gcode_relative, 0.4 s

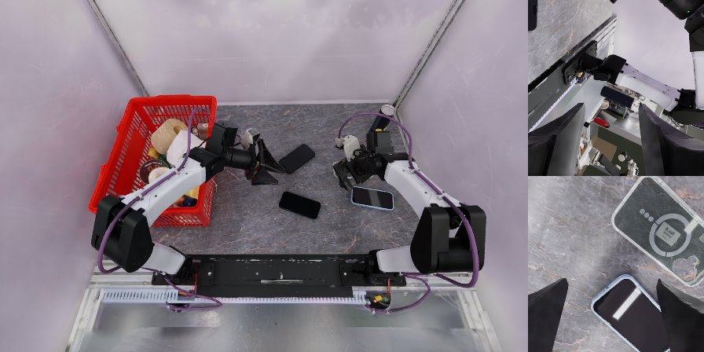R 318 -266 87, 46 27 -85, 60 -79 7, 83. L 245 -4 233, 6 -92 -40, 13 -39 91, 48. Camera -109 17 851, 49 3 -87, 1 -100 -3

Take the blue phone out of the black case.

T1 G91 G1 X25.0 Y28.8 Z0.8 A2.2 B-0.5 C-15.7 S83.8
T2 G91 G1 X-1.3 Y0.0 Z-0.6 A0.0 B0.1 C-0.4 S47.7
